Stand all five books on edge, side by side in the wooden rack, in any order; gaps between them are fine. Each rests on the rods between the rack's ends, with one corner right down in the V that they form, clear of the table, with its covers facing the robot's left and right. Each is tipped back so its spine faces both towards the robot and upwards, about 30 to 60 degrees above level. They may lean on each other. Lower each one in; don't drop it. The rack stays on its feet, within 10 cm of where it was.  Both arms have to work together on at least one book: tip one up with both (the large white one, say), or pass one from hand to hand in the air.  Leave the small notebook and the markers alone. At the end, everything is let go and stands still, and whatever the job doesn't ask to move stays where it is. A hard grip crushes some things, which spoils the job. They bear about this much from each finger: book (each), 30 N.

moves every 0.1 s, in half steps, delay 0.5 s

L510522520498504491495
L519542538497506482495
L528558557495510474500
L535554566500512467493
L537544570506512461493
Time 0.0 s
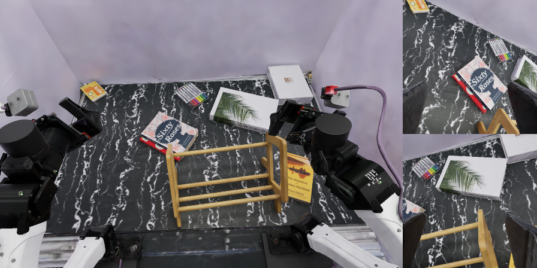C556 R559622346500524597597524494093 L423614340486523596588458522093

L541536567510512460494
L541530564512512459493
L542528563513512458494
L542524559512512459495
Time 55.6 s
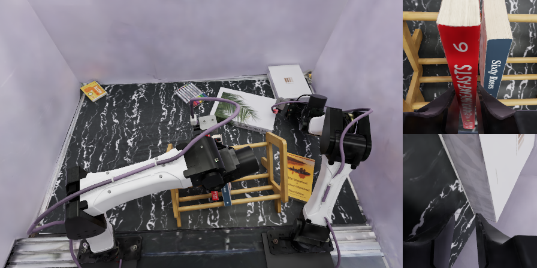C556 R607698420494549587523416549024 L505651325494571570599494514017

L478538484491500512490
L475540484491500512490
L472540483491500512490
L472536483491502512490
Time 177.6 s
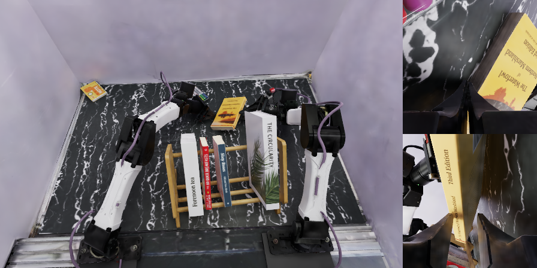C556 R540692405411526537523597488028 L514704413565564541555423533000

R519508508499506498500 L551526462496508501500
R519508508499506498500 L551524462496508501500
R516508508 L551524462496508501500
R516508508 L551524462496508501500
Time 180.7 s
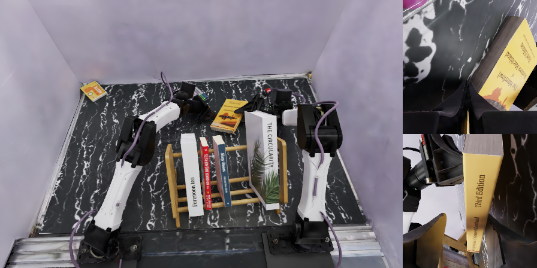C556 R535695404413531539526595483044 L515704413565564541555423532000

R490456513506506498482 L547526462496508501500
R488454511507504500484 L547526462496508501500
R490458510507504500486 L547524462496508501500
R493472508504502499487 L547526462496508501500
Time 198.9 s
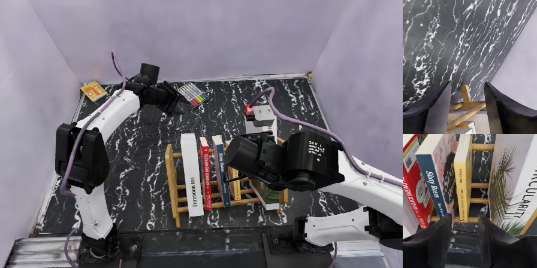C556 R529633321489569572599502513030 L485665392551572547553430548039

done
